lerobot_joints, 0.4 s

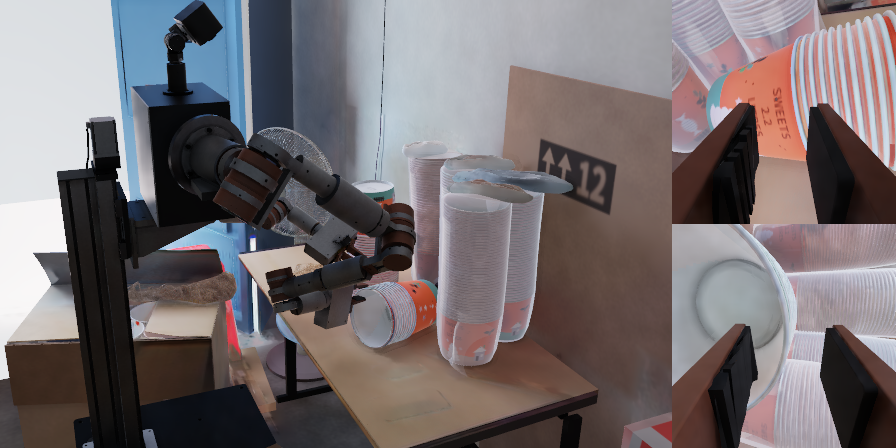R joints -38 82 -39 -104 -36 101 30, 365 -152 178, 87 45 -21, 20 6 98, 30. L joints -87 -92 141 -105 18 39 4, 430 0 194, 56 -71 -42, -83 -47 -31, 20. Camera -334 -1717 992, 35 87 -34, 93 -37 0
{"right_j1.pos": -38.4, "right_j2.pos": 82.5, "right_j3.pos": -39.4, "right_j4.pos": -104.4, "right_j5.pos": -35.6, "right_j6.pos": 101.3, "right_j7.pos": 30.3, "right_grip.pos": 42, "left_j1.pos": -86.7, "left_j2.pos": -92.0, "left_j3.pos": 140.8, "left_j4.pos": -105.3, "left_j5.pos": 17.8, "left_j6.pos": 39.2, "left_j7.pos": 4.3, "left_grip.pos": 28}

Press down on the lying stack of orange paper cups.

{"right_j1.pos": -38.4, "right_j2.pos": 82.5, "right_j3.pos": -39.4, "right_j4.pos": -104.4, "right_j5.pos": -35.6, "right_j6.pos": 101.3, "right_j7.pos": 30.3, "right_grip.pos": 42, "left_j1.pos": -94.2, "left_j2.pos": -94.2, "left_j3.pos": 142.3, "left_j4.pos": -98.0, "left_j5.pos": 16.0, "left_j6.pos": 42.0, "left_j7.pos": -5.8, "left_grip.pos": 25}
